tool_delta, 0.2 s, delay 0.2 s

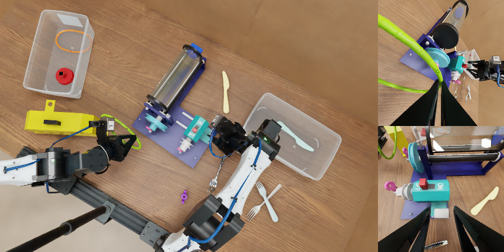R 86 841 117, -61 67 42, 57 1 82, 44. L -180 787 88, 63 60 49, 74 -66 -13, 6. Camera 959, 0 99 16, 100 0 0

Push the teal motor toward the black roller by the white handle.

R500500500500500500501 L464511506473517490494
